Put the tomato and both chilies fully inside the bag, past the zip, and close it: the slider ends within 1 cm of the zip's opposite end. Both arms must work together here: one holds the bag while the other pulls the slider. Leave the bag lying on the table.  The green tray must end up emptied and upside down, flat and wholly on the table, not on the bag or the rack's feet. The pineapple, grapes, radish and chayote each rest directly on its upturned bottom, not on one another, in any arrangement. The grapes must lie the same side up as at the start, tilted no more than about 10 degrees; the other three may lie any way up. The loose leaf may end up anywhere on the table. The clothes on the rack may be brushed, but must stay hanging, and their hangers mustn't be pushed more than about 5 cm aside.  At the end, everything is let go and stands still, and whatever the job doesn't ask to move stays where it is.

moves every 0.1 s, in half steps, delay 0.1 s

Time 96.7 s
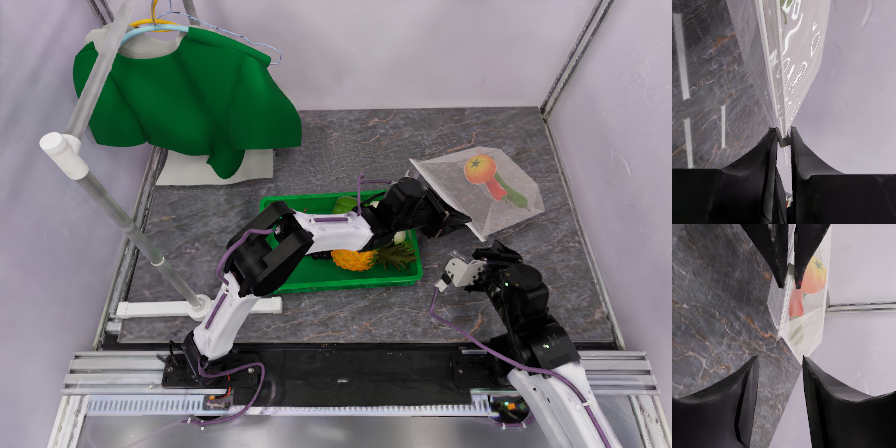C560 R572699354480535592530413540035 L564703372584537539532407521009

R494502498
R497504498
R498506499
R500506497
R501506498
hold
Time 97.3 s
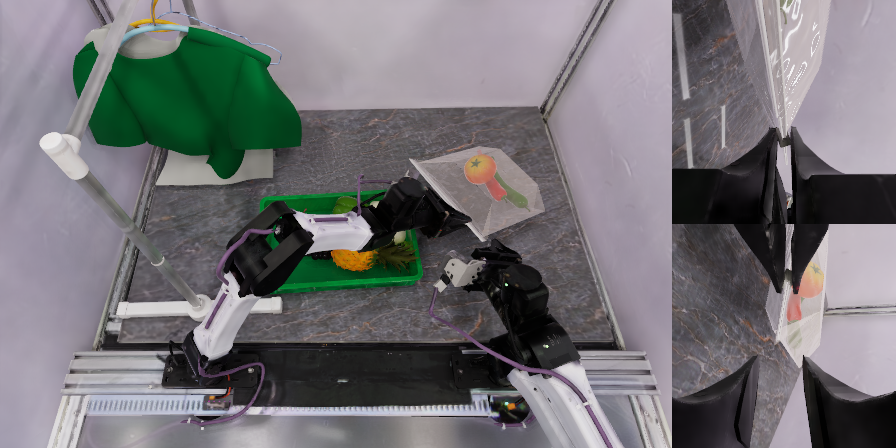C560 R571699354479534592530413539035 L564703372584537539532407521009

hold
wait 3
R498510523
R492518549
R489522566
R484512573
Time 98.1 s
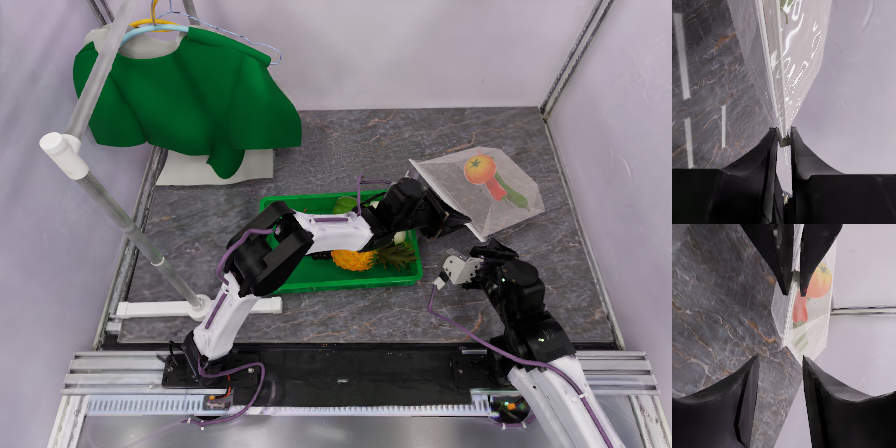C560 R571706358480542589529416546035 L564703372584538538532407521009

R485478555518496503500
R486458539524496505500 L502496501
R491454523524496505464 L503494502
R494462515518498503464 L503494502
R497478510510498503477 L503494502
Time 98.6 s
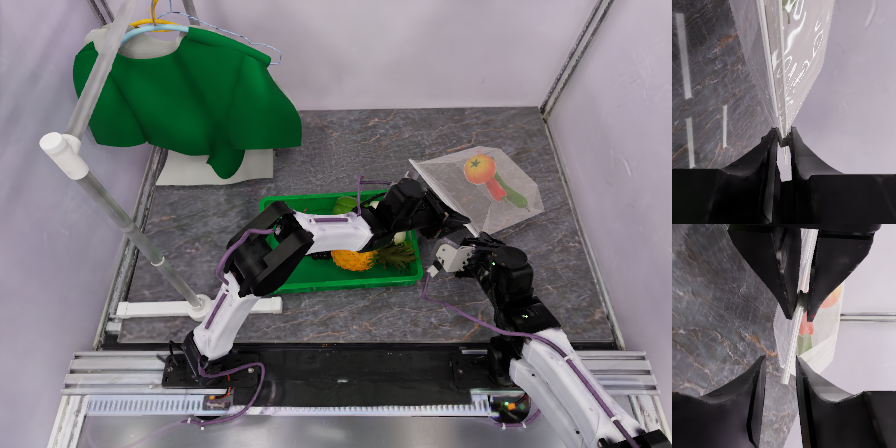C560 R570704364480536591530414541004 L564704372584539538532408522008

R496494505 L503492502503500500493
R495496504 L503494502504500501493
R493496503 L503494502504500501493
R493498503 L503494502
R496498502 L502494504
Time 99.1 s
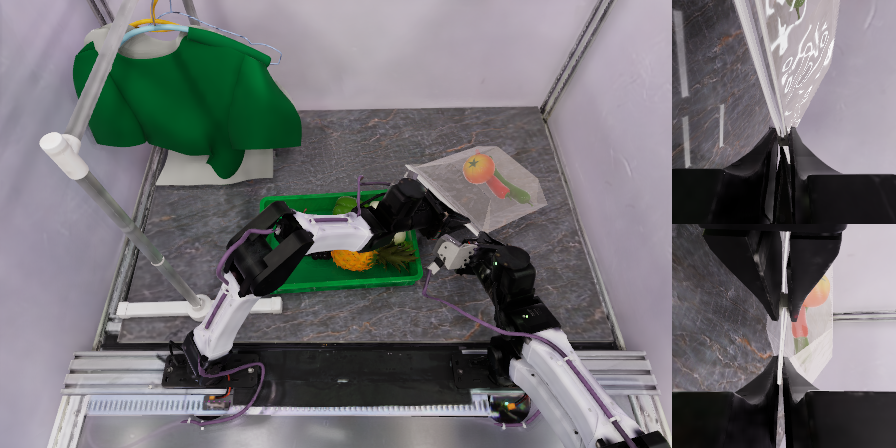C560 R570703365480535591531414540003 L564704372584539538532408523008

R496498502 L502494504
R497498500 L502496504
R496498499 L502496501
R496500499
R496502499
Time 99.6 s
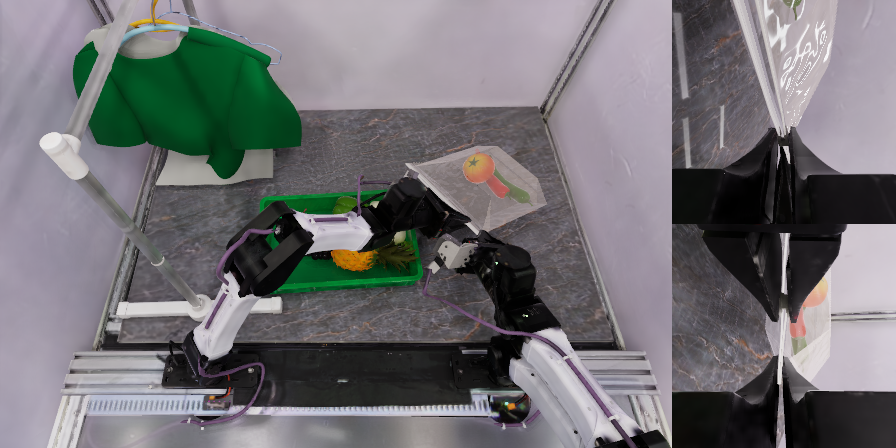C560 R570703365480534592531413539003 L564703372584538539532408522008

R496502499
R496502499
R496502499
R496502499
R496502499
R496502499
R497502498 L491500516
R497502498 L483500530
R497502498 L472500549
L461500568
L449500587
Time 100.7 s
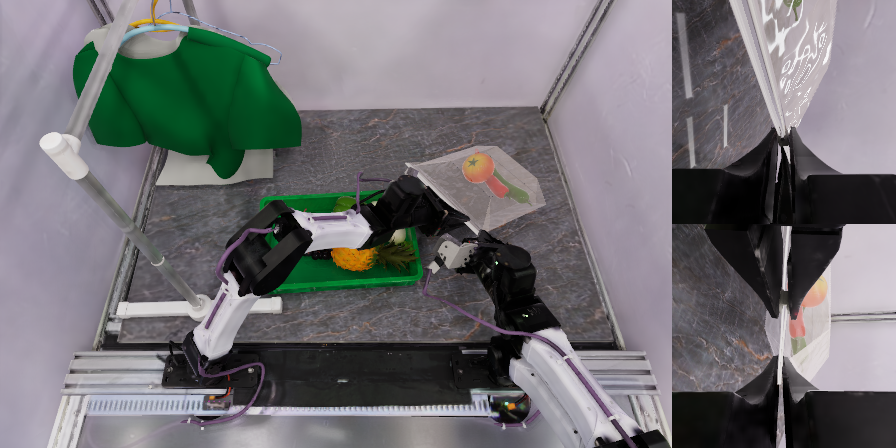C560 R570702365479534592531413539003 L562703375584539538533408521008

R500504497 L446500595
R500506497 L447502597
R502510497 L448502598
R504514495492502497498 L452506601499498494493
R505516494492502497498 L451508602499496494493
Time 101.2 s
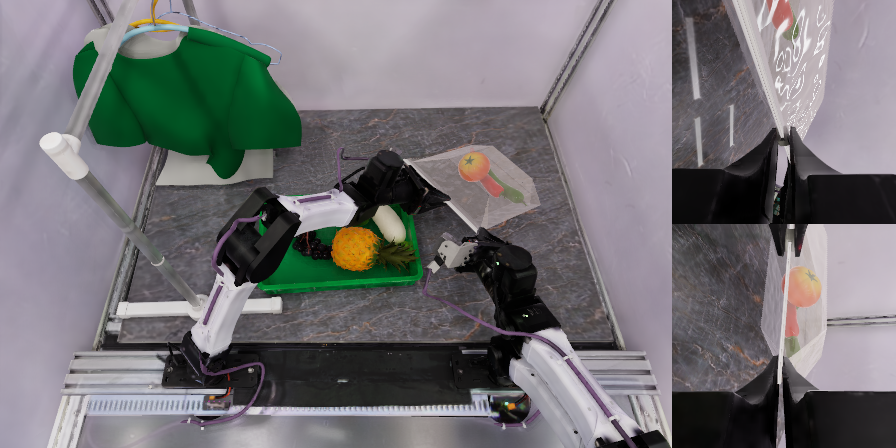C560 R569701366478531592531413537003 L553702389584541537536409520008

R505516494492502497498 L451506605500496493493
R504512495495502496498 L449504604500494493493
R504514495494502498498 L451504602500494493493
R504514495494502498498 L453502599499494492493
R504512495494502498498 L458502593499492492493
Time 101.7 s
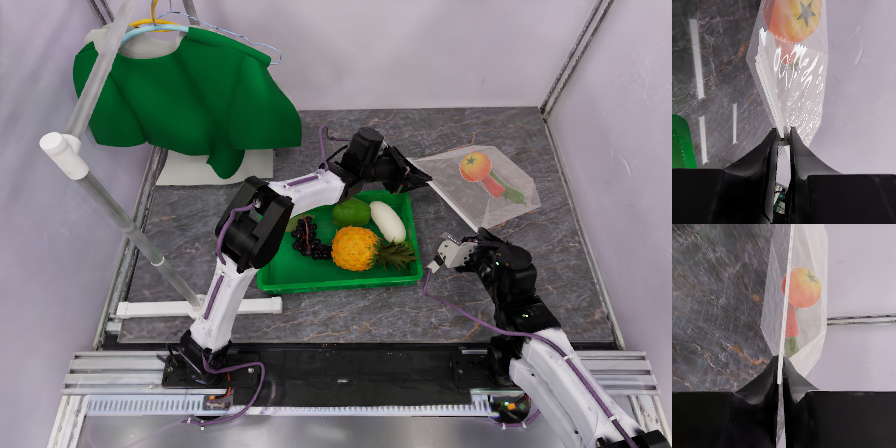C560 R569701366478531592531412537003 L544703403584541535537409519008

R504512495494502498498 L462500583499492492493
R504512495 L466498574499492492493
R502512497 L471498571500492490493
R504510498 L478496558500492490493
R504508498 L484496545500490490493
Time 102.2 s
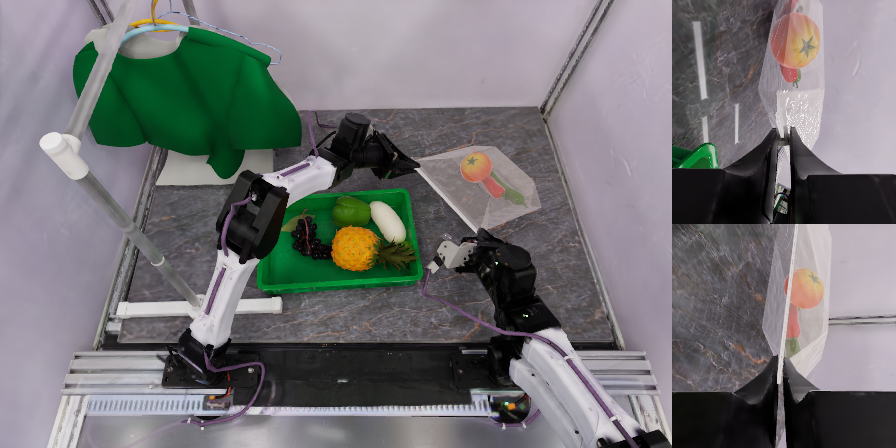C560 R569701365478533592530413538004 L539703412584541535537409519008

R504506498 L490496535500490490493
R506506499 L495496531500490490493
R506504499 L495496531500492490493
R506504499 L495496531500492490493
R506504499 L496494529500492490493
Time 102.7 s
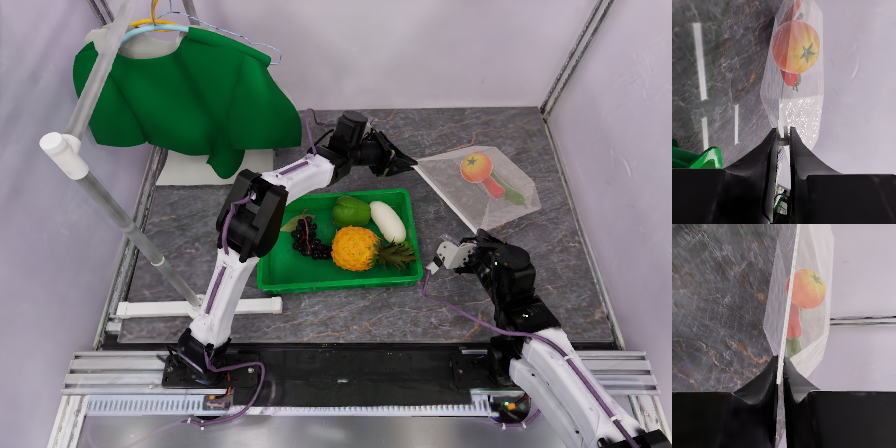C560 R569702365478534592530413539004 L538704413584541535537409520008

R504502501 L496490526501492491493
L499486519503494492493
L497484518504494495493
L497486518505494496493
L497490515504496498493
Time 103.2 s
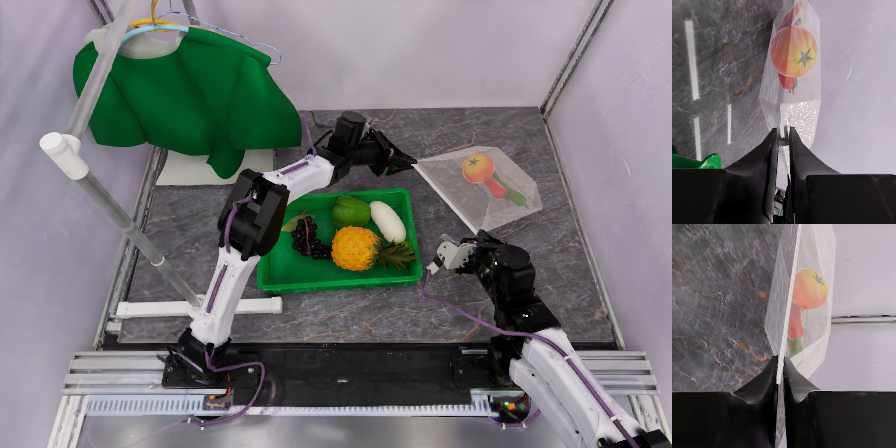C560 R569702365479534592530413539004 L539704414585539535533408521007

L495494514
L493498513
R500504500 L493500510
R501504498 L493502510
R501504498 L493502510
R501504498 L491502509
R500504500 L493502510
R498504499 L493502507
R498504499 L493504507
R501504498 L493502507
R501504498 L493504507
R501504498 L493504507
R498504499 L493502507
R501504498 L494504505
R501504498 L494502505
R501504498 L495502506
L495504506
R501504498 L495502506
R501504498 L495502506
R501504498 L495502506
L496504502499496502523
R501504498 L498502499499496502523
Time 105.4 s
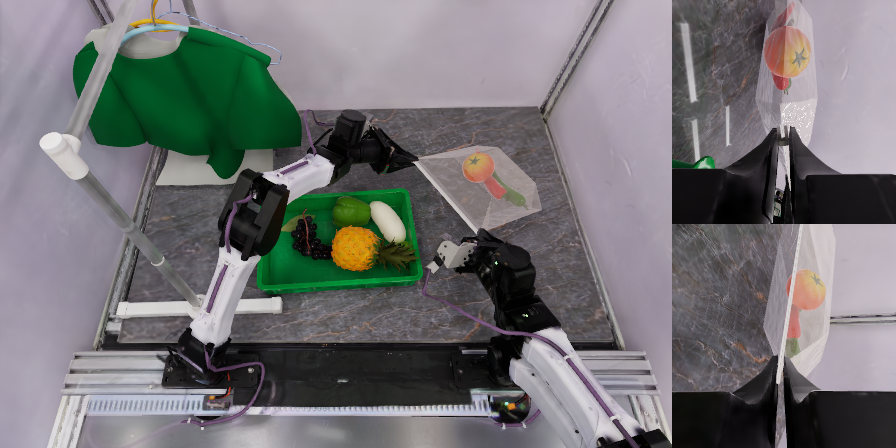C560 R569702365479533592531413539004 L539703415585537536532407520009

L500504497499496502521
R500494503 L519504467496510499500
R499464514518500503500 L521500409487526501500
R499456519521502505500 L509496371482534502500
R503460534522504501500 L492486337483536517540
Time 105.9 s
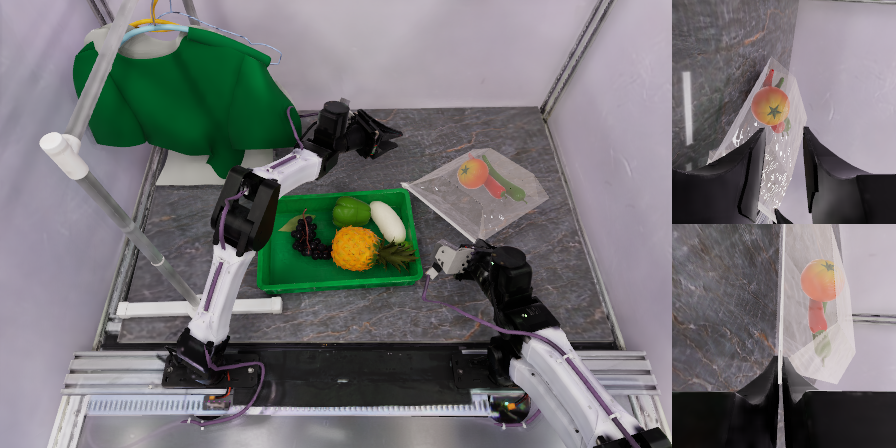C560 R570708363479543588528416547003 L528700428577533555529406517030

R504466550524508498498 L483468319491538530540
R508472565526510494498 L484454301501540553540
R513476571527512493498 L488466281504540572516
R516476571527514493498 L489492263504538590512
R518474570530516492498 L490522251499536600500
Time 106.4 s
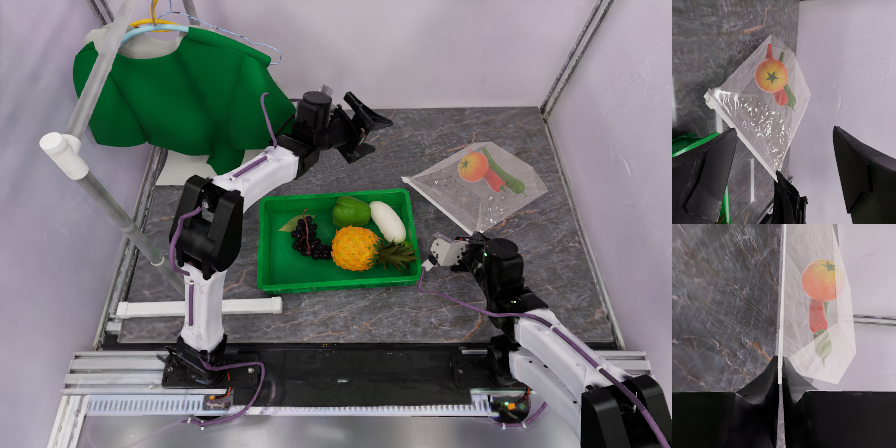C560 R570711371483542589524414545003 L516676413567539563548412503083

R518472567530516492498 L481550247493534609500
R521472567530516489498 L462564255491530615500
R525472565527518487498 L445564263492526620500
R526472566525518486498 L436550268495524620500
R527472569523520485498 L429528274499524618500
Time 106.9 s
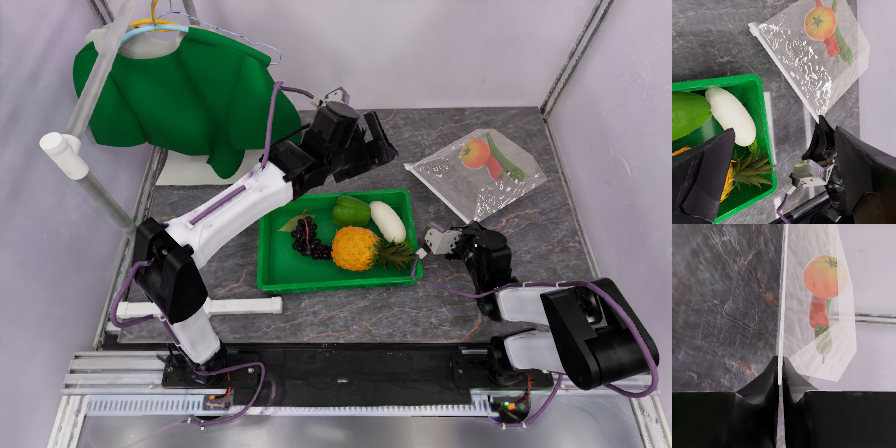C560 R571715380489537592522410538003 L512668383541558570586449493083

R529478566522520484498 L419514278503522618500
R527484562521520485498 L426532326494520597500
R528488557519518484498 L435552371485518575500
R527496544517516487498 L445570413476516557500
R524502532514512491498 L458572425473518544500
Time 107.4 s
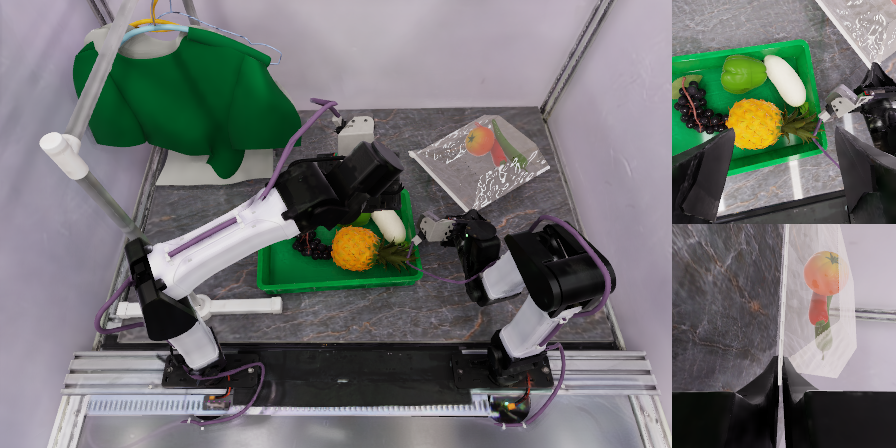C560 R573718390497532595518407532003 L506661364517561578598484491083

R520496520510510493498 L476566424471522536500
R517490515509510494498 L486564423472524532500
R516486512506508495540 L488560427473522527500
R516488512504508495540 L490556436475520524500
R515482513506508495540 L485550452478514521500
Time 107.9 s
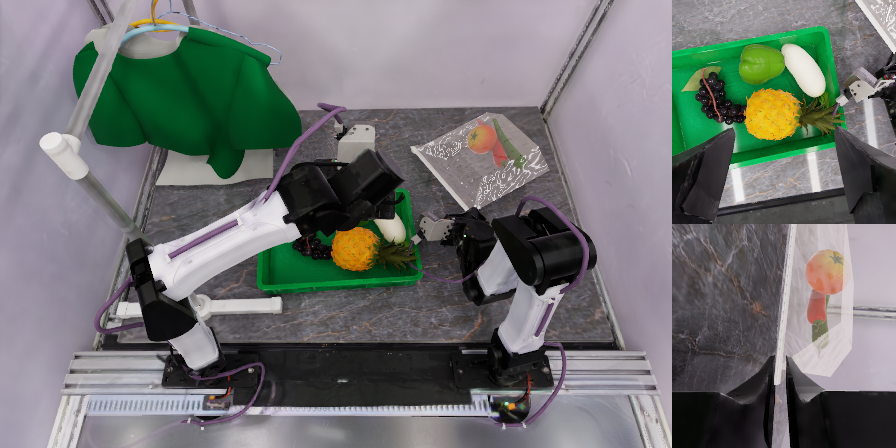C560 R574723390499535594517408534039 L505664359516565574599491486083

R510462520517508497525 L480542466480510518500
R508458520518506498521 L482528480486504512500
R506460519516506499511 L488518489491502509500
R503466517514502501500 L492510497496500505500
R498472513513500502500 L497504500
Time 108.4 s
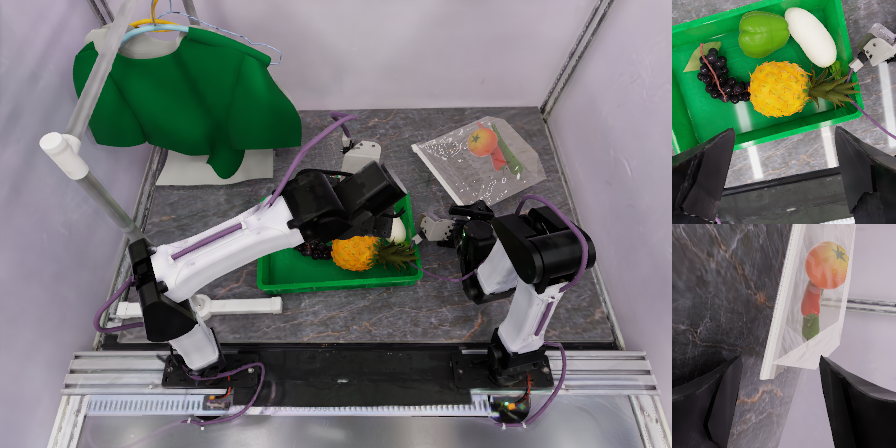C560 R576721391504532595516406531064 L503669354515572568598497482083

R497478508510498503500
R495478476505498504500 L501498506
R493478445 L501498506
R494464429492502514500 L501498506
R495464425480506525500 L502498504
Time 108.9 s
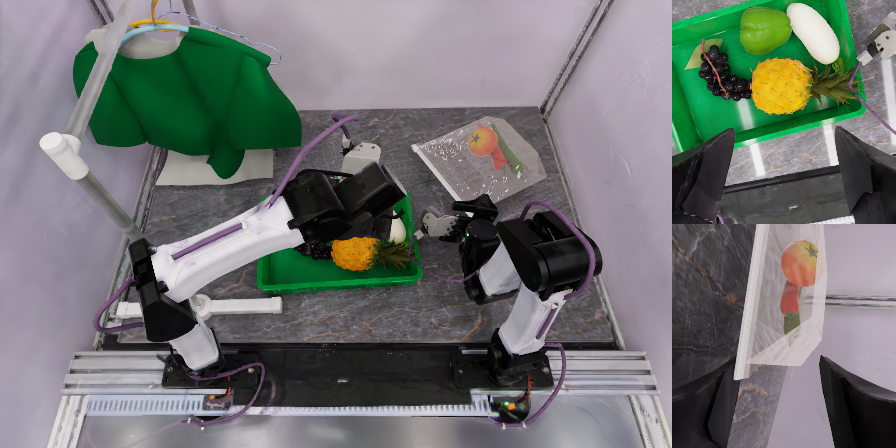C560 R576712388504524597517404523064 L502669354514573567598498482083

R496464440463512540500 L502498504
R500482446446516550500 L502498504
R498508452430516556500 L502498504
R498522444418516562500 L502498504
R498520427414518568521 L502498504
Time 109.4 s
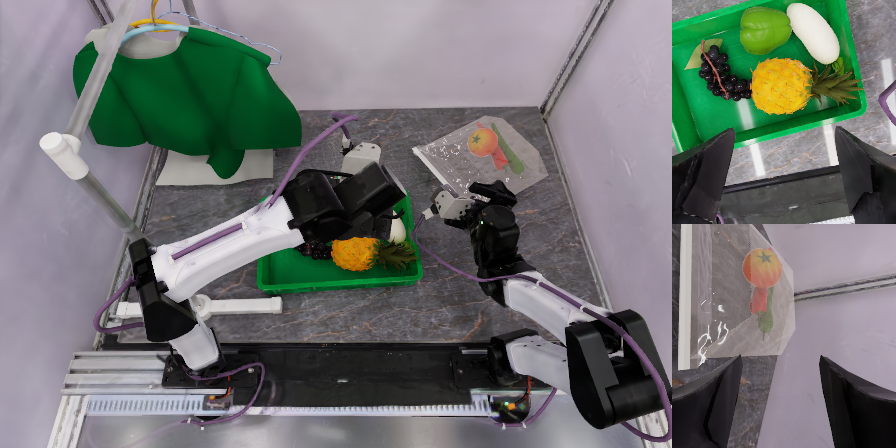C560 R576691385503528596543413524064 L502669354514573567598498482083

R496510413415518577521 L501498506
R487508392411520589515 L500498503
R479516372406522600500
R470526350401522606500
R461524336399522612500
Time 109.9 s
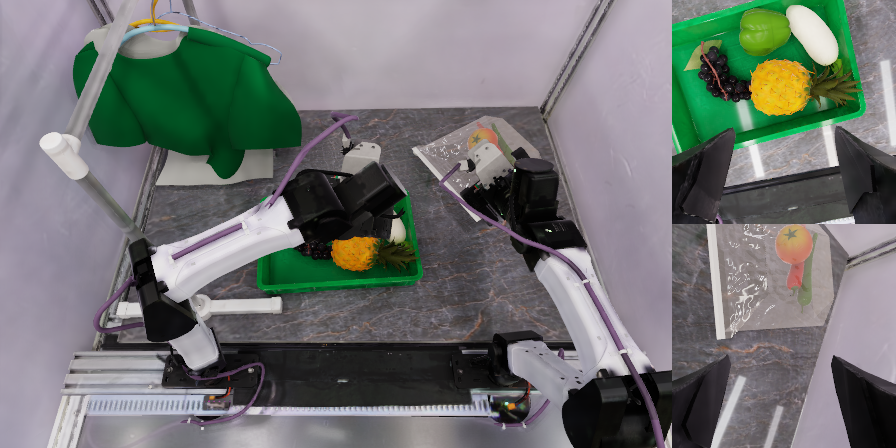C560 R579677376496556583580452537084 L502669355514572568598497482083

R454538366418514586500
R448546398438504561500
R446550429456494540500
R455540450468494527500
R467530464476494520500
